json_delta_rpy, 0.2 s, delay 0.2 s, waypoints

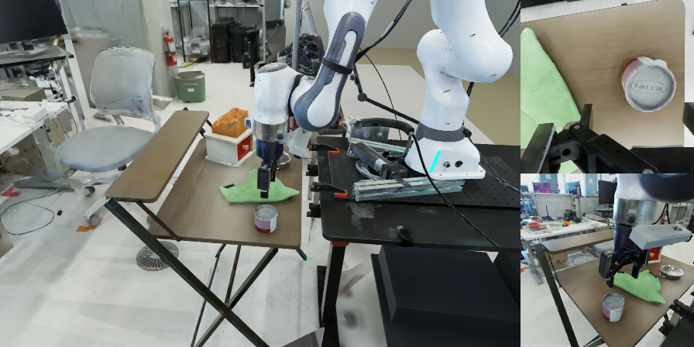R 481 204 114, 1 3 -100, 9 100 3, 89. Camera 382 1009 675, 13 -84 -53, -99 -15 0

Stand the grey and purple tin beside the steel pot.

{"arm": {"position": {"x": 2.7, "y": 29.5, "z": -4.5}, "rotation": {"roll": -1.7, "pitch": 0.8, "yaw": 0.2}}}
